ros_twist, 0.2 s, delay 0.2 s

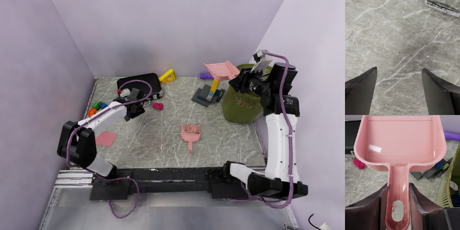R 334 -281 390, 89 34 -32, 31 -94 -14, 26. L 338 212 107, 52 28 -81, 53 -85 5, 66. Camera -122 7 858, 52 -3 -86, -2 -100 2

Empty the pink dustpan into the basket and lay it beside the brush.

right_twist: {linear: {x: -0.048, y: 0.071, z: -0.038}, angular: {x: -0.07, y: 0.11, z: 0.05}}
right_gripper: {position: 0.000}
left_twist: {linear: {x: 0.040, y: 0.085, z: 0.004}, angular: {x: -0.03, y: 0.07, z: 0.17}}
left_gripper: {position: 0.066}
